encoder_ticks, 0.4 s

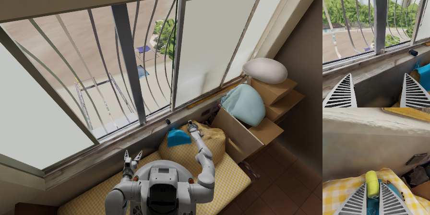R joints -2 -23 -56 -37 41 -25 -5, 780 -316 284, 71 -8 -70, 18 -94 29, 27. L joints 128 -4 -7 -163 -6 18 -5, 336 258 536, 92 1 -38, 1 -100 1, 119. Camera -104 -6 1675, 64 3 -77, 4 -100 -1
2020,1784,1407,1629,2520,1769,1989,27,3504,2008,1963,191,1984,2250,1993,119

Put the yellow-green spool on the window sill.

2015,1762,1414,1579,2527,1741,1975,23,3504,2008,1963,191,1984,2250,1993,119
